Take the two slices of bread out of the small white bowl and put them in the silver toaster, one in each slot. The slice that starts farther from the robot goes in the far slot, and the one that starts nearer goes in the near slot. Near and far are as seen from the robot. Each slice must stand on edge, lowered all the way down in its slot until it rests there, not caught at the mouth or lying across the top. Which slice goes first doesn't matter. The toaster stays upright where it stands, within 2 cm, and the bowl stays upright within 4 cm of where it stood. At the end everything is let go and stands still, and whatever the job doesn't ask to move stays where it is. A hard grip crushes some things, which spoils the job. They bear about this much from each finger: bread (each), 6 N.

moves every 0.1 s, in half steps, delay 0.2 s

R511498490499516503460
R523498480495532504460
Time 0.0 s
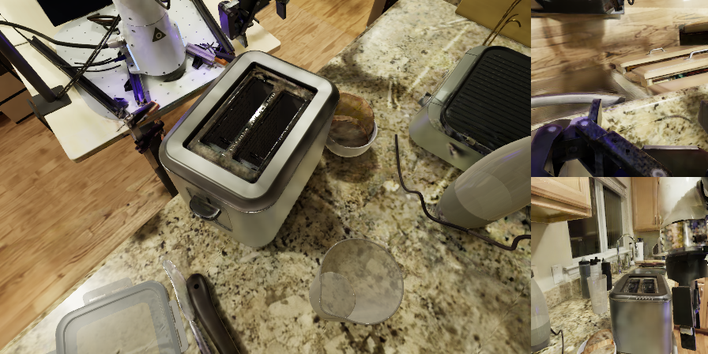C562 R497602382507597525577479560088e409493440

R532496475493536504460
R530498477495536504460
R528496478495538504467
R528496476495538504476
R529498480496536506486
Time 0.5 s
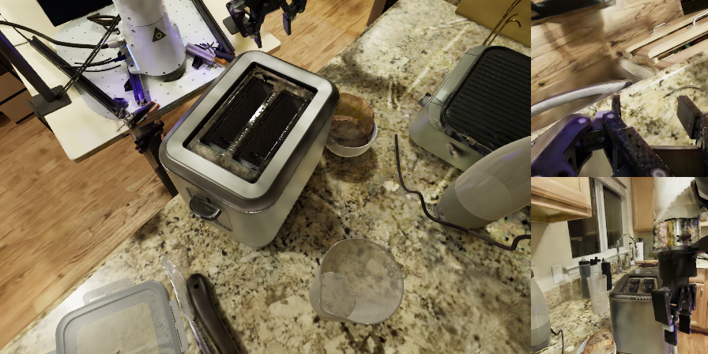C562 R502601377510598519592484536051e412492439

R530498477496536506500
R530498475493536504500
R530496475493536504500
R528498476493536504500
R530498475496538506500
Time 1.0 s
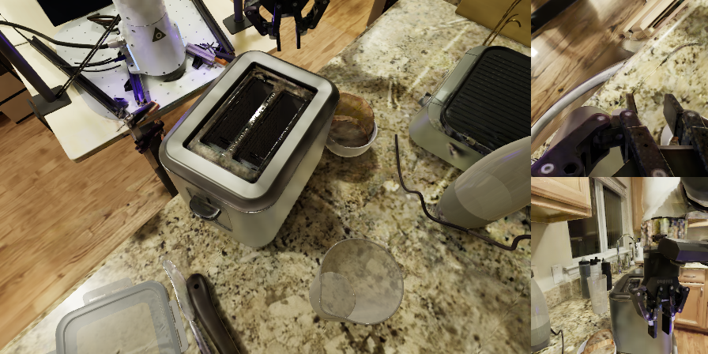C562 R509600371511599511599488504032e418491438

R530500475494538506500
R528496476494536506500
R528498476493536504500
R528498476495536504500
R530500475496536506500
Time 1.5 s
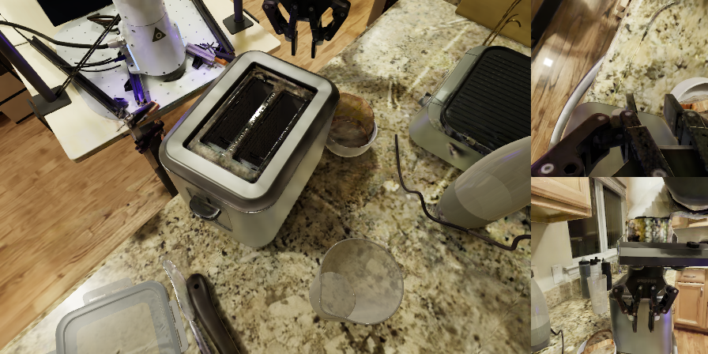C562 R516599366509600502595492470032e424491436

R530498475494536506500
R529498473494538506500
R527498474494538506500
R527500474496536506500
R527500474496536506500
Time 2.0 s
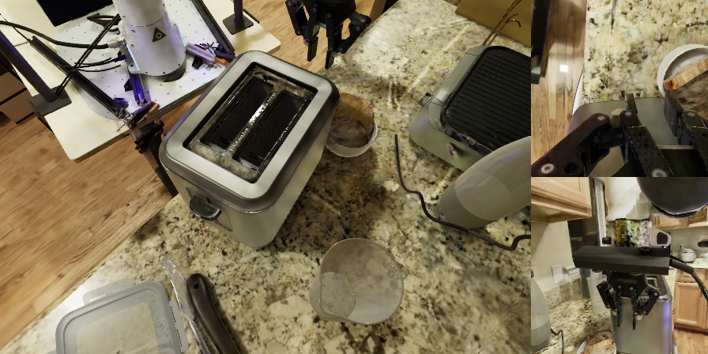C562 R523599360504600495580494440032e431491430

R527500474493536504500
R527498474493536504500
R525500475494538506500
R524500471496538506500
R526502470496536506500
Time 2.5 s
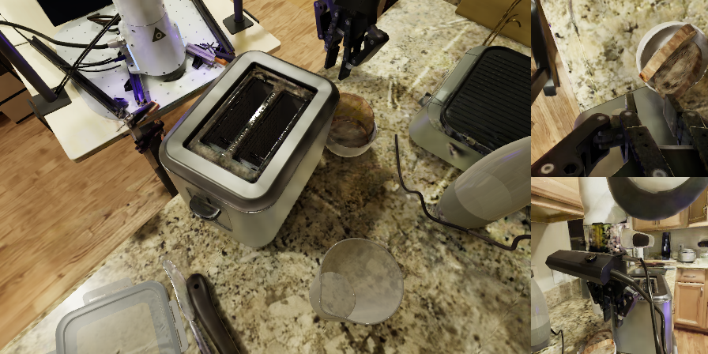C562 R530599354498599490555493417032e437492422

R522502472496536506500
R520502470494536506500
R522502470494536506500
R518504466494538506500
R515506470495536504500
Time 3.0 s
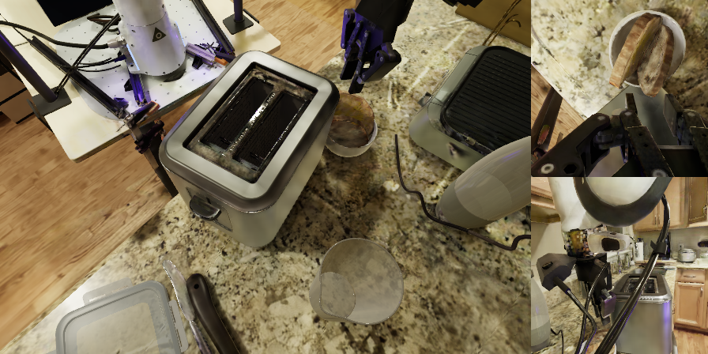C562 R535600347489599488524491403032e443494410

R509504478497520503500
R503504484499510503500
R501502485498508501500
R502504480498508501500
R503506482498508501500
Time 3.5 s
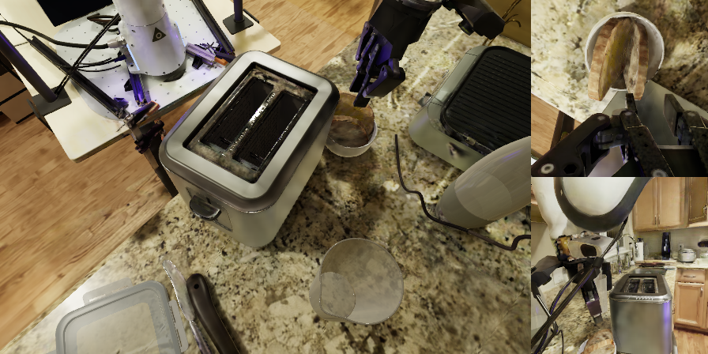C562 R537602341484598488503488401032e448497402

R503506484498506501500
R501504485498506501500
R499504485499506503500
R501502491
R503500495
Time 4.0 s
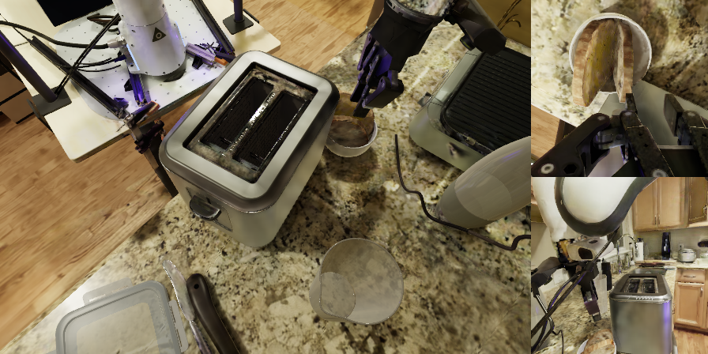C562 R537603337483598488497487401032e449499399

hold
Re505498509
Re505498509
hold
hold
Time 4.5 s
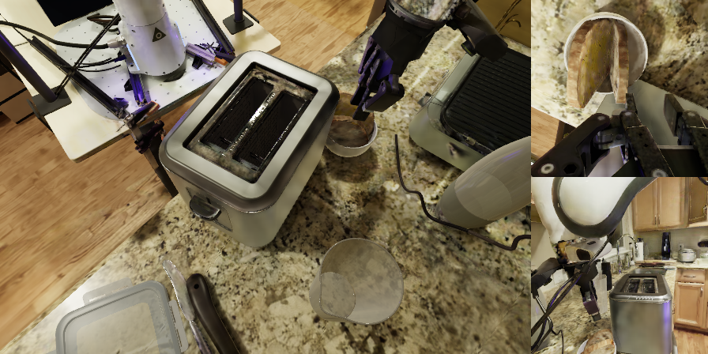C562 R537603336482598488497487401032e450499398

hold
hold
hold
hold
hold
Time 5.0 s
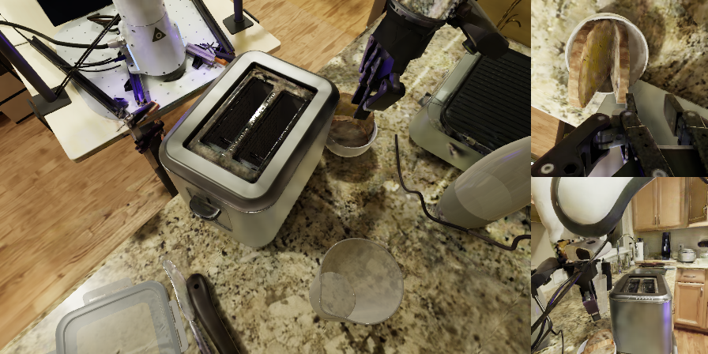C562 R538603336482598488497487401032e450499399

hold
hold
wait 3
R498520513
R498536526500502500500
R497534524
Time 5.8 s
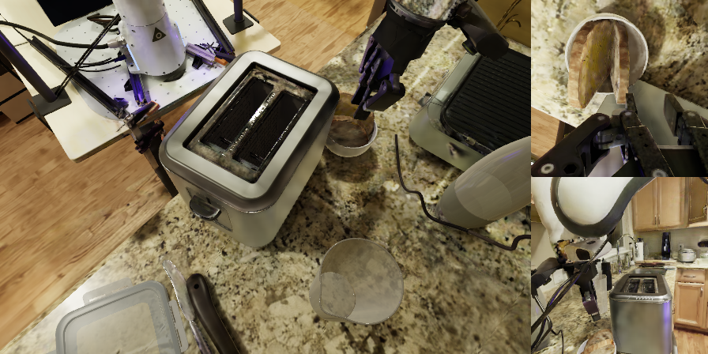C562 R538603336482598488497487401032e450499399

R499526509
R495522497
R496530499
R499518498
R501512497e508500506
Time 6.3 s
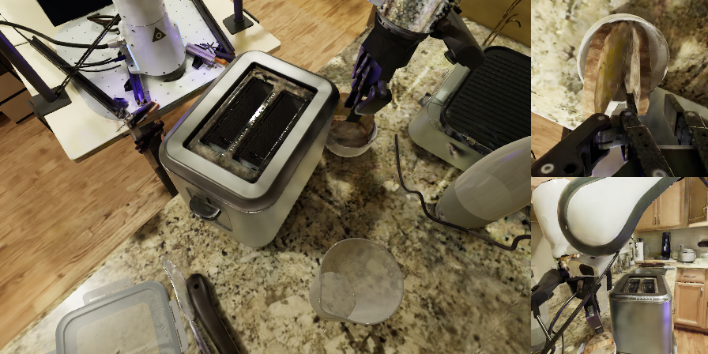C562 R537611340482598488496487401032e451499399

R499510496e509500508
R497516499
R497512497
R498512494
R499514498
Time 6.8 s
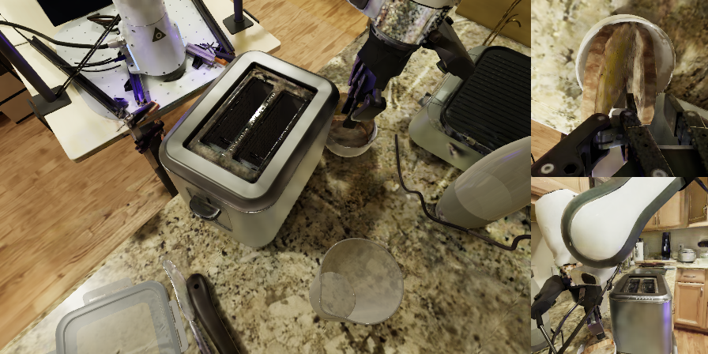C562 R536615340482598488496487401032e452500400

R499514498
R499508498
R501502497
R501500497500500500480
R501500497500500500480e508500510
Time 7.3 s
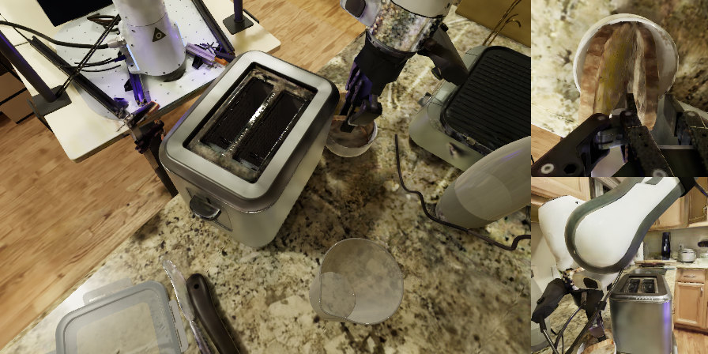C562 R536617340482598488496487401032e453500399

R501500497500500500483e508500510
R503500501500500500492
hold
R497500497
hold
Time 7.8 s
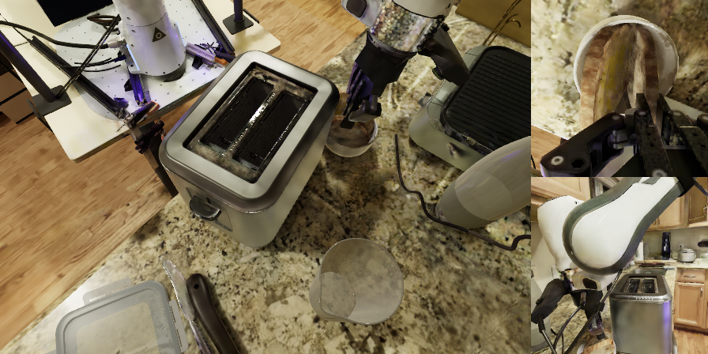C562 R536617340482598488495487401012e454500400

hold
hold
hold
hold
hold
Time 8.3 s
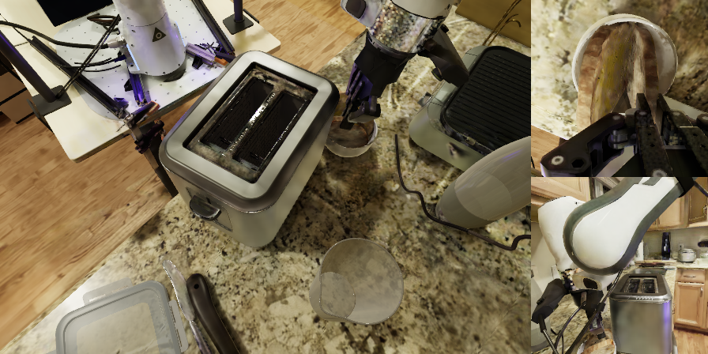C562 R536617340482598488496487401012e454500400

R500492500
R500484500
R502466499
R504454499
R510442499502500499500
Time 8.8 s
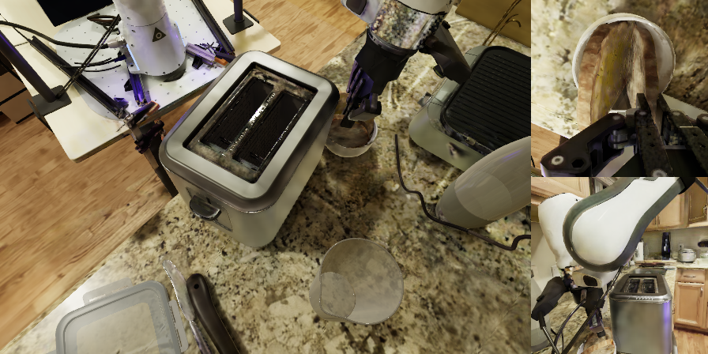C562 R536615340482598488496487401012e453500401

R516436499
R518442498
R516448497503500501500
R508474499
R502492499
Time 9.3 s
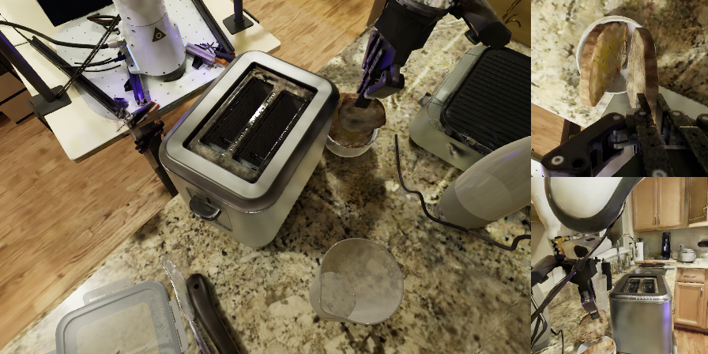C562 R539600339483598489495488401012e451498403

R500506500
R501504497
hold
hold
hold
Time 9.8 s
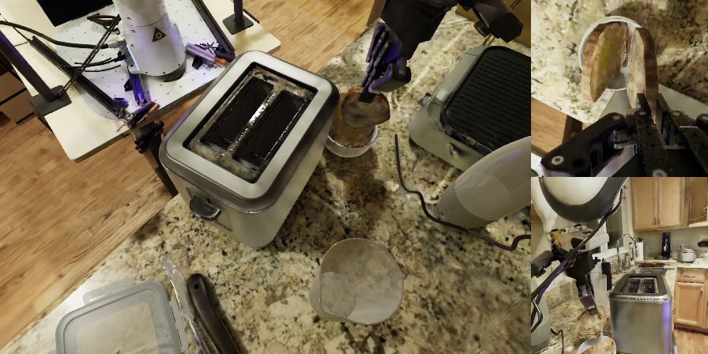C562 R539598339482598489495489401012e451498404

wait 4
R505472503502488499500
R508446506501474497500
R505418509501468497500
R499414511503466497500
R495416504504464499500
R491416499504464499500
R477422493503464497500
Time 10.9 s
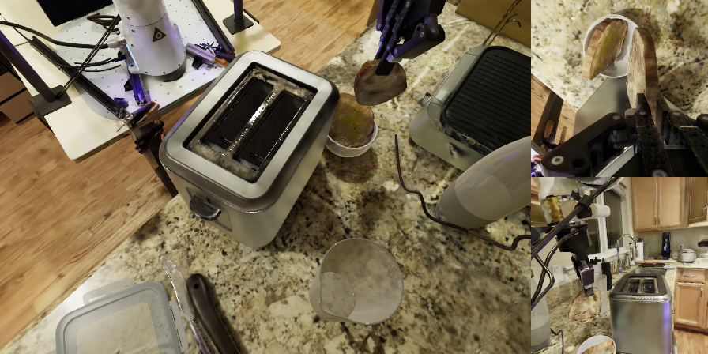C562 R541582340487598486521489403012e447495408

R466426488505464496500
R448446477503466497500
R445462474503468497500
R458482482501476497500
R455488479503476497500
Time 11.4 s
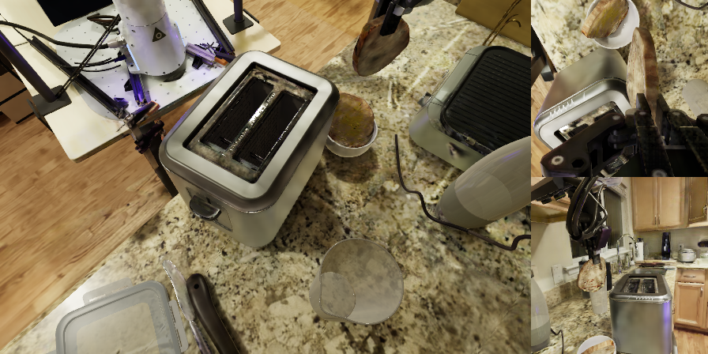C562 R533564335494599485551490415012e439492414

R448494475503472497500
R449494475503478497500
R453500478501478496500
R453504478501472497500
R451506474503478495500
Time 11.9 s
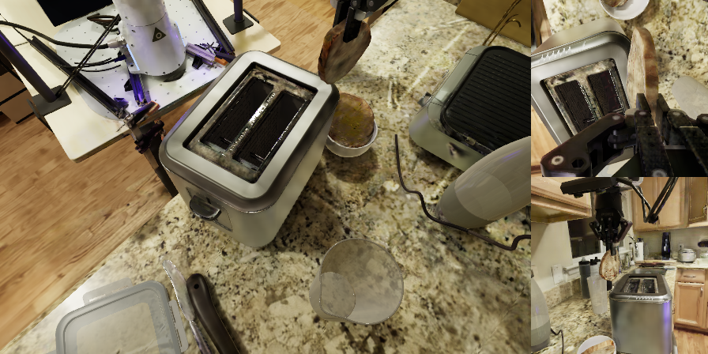C562 R521561328499599486569491428012e432491419

R449504475503478495500
R460506480501474497500
R452508476501476497500
R461506479501484497500
R473504488501492497500
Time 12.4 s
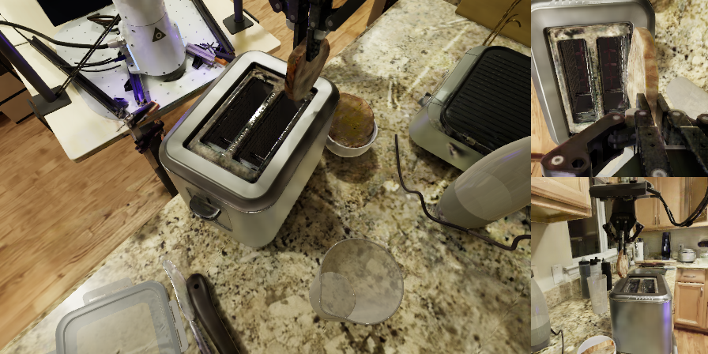C562 R509562321504599487583490446012e428490421

R478504491501494497500
R480502492
R483502493501496497500
R488502496
R488502496501496497500
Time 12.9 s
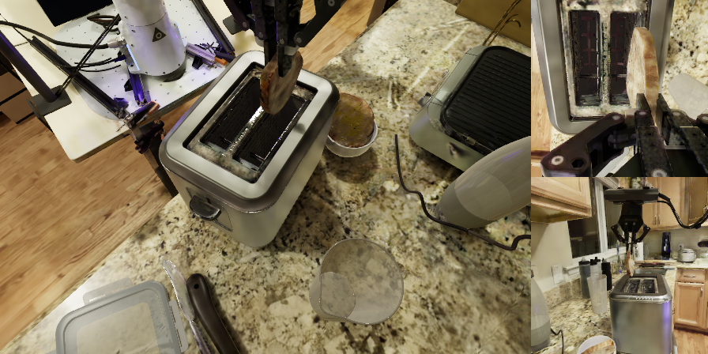C562 R502563317505599488587490452012e426490421

R488502496
R486502496500498500500
R491500499
R496500501
hold
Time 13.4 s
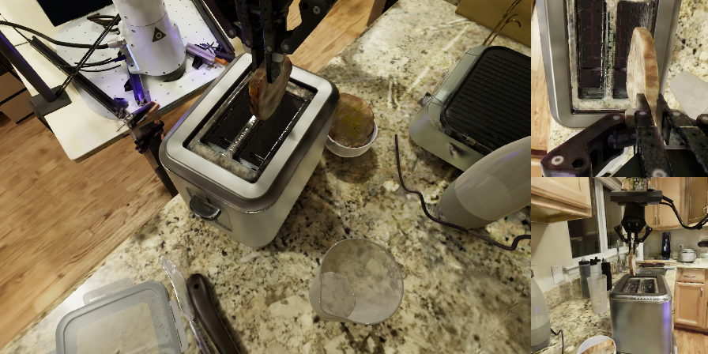C562 R499564315506599489588490454012e426490421

hold
hold
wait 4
R498512501499498498500
R498524501
R498532501
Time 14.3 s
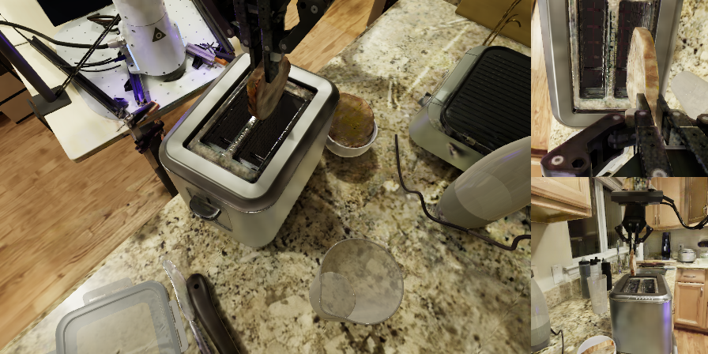C562 R499564315506599489588490454012e426490421

R502530499499498498500
R502534499
R502544499
R502554499
R503552497
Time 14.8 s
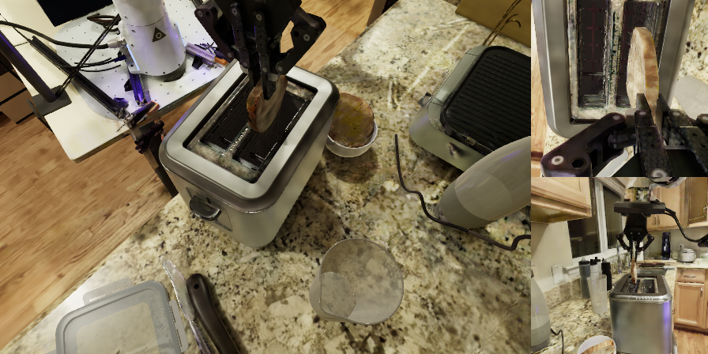C562 R498572316507599488589488456012e425490422

R501536497
R501528497
R502524499
R502530499
R501516497
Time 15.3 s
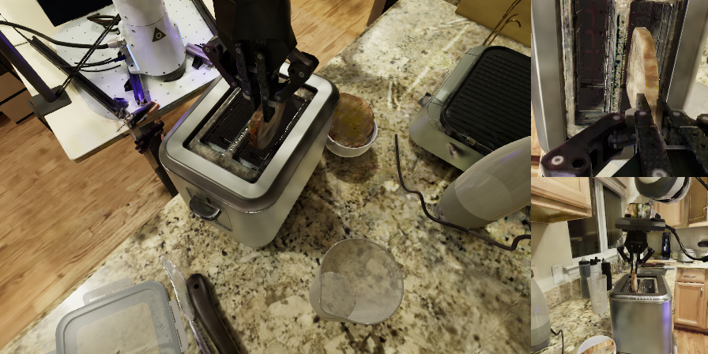C562 R498582316507599488589488456012e427490420

R501512497
R502510499
R502518499
R501514497
R501514497
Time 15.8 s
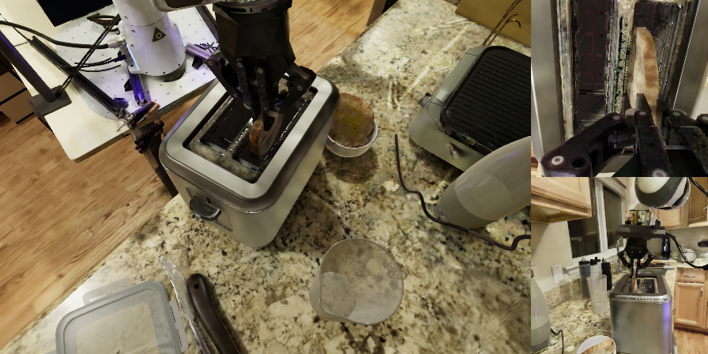C562 R498586316507599488589488456012e427491419

R501514497
R501514497
R501506497
hold
hold
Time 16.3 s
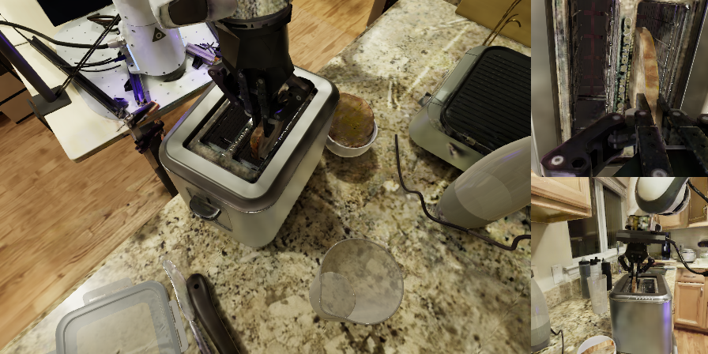C562 R498590316507599488589488456012e428491418

hold
R500498500500500500507
R500498500500500500507
R500490500500500500505
R500480500
R504470505
R508468510
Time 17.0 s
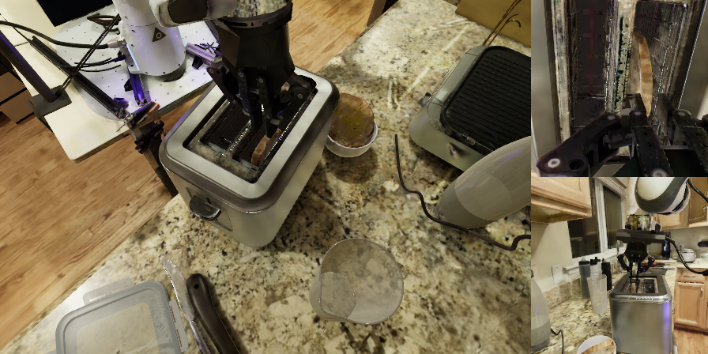C562 R499588315508599488589488456019e428491418

R527470525502512499514
R540472537502522499514
R551478546500530500511
R549480545500536500500
R527490525501522502500
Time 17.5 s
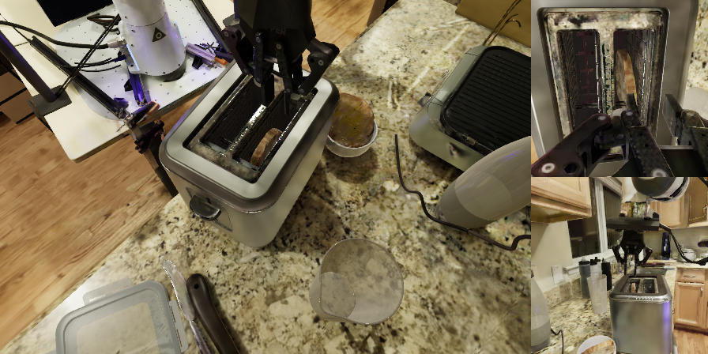C562 R505581321507599488583488446032e427490421

R530492526501520502500
R539494534502532499500
R538496532500522500500
R535500530501520502500
R537504528500532500500
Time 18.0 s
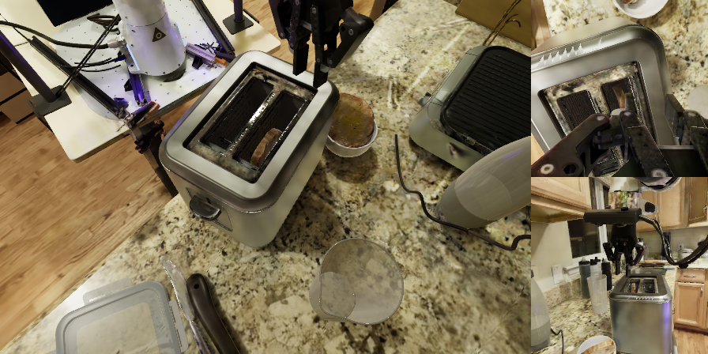C562 R515578331504599487567488427033e428490422

R537504528500522500500
R535506530501522502500
R534514531502532499500
R537512528500520500500
R535518528500520500500
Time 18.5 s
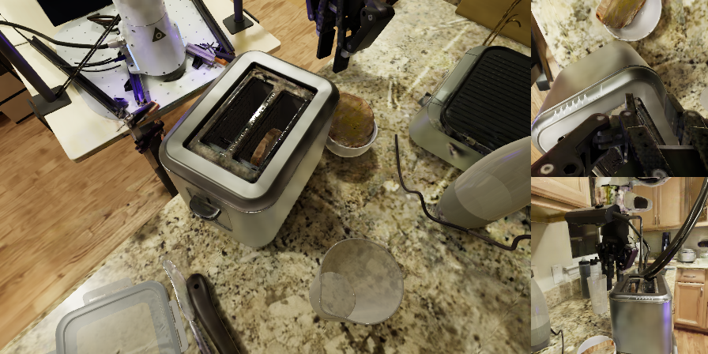C562 R523579338501599488548488413033e431491422

R534524525502532499500
R534522527500522500500
R532528527500522500500
R527534523500532500500
R527532523500520500500
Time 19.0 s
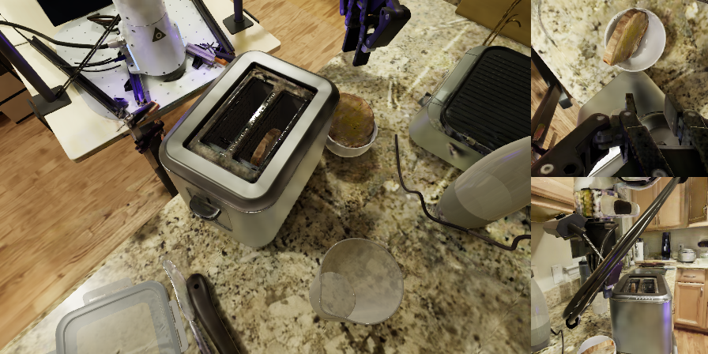C562 R532584346499599488528489405033e436491419

R527534516500520500500
R518532511499526498500
R523540518502522499500
R521536514500514500500
R510524505500508500500
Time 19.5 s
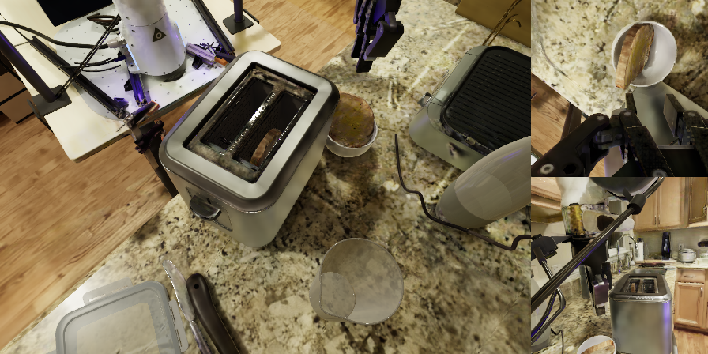C562 R538592351497599489505490401033e440492416

R508522506500506500500
R509524508
R508520504498504501500
R507516502
R506514504500504500500
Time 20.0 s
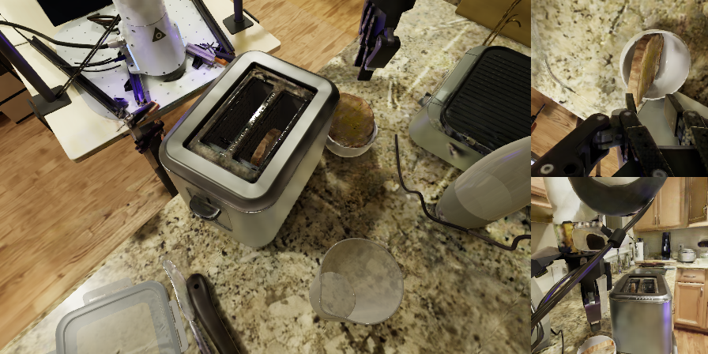C562 R540599353496599490498490401033e443493413

R505514503
R506516504499504498500
R506512504
R503506503
hold
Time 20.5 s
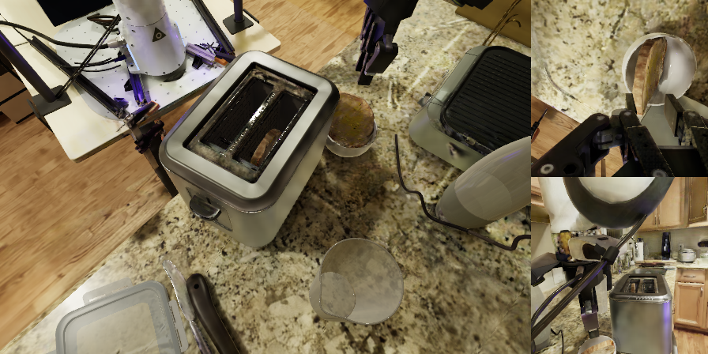C562 R542602354496599490495490401033e445494411

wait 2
R503526497
R505550496501504502500
R505562496
R503548495
R499530496
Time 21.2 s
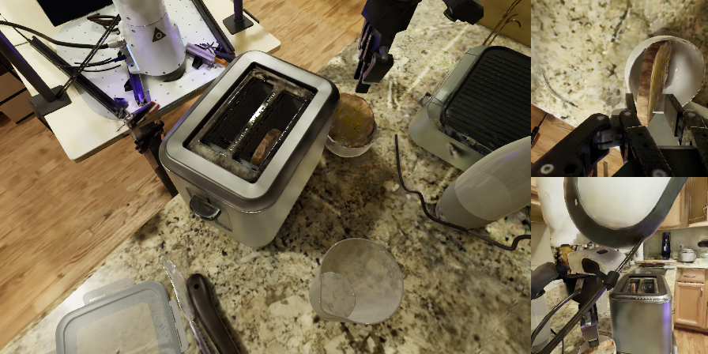C562 R542609354495599490493490401033e446495409

R497528497
R499518492
R499504485
R501492483
R499492484
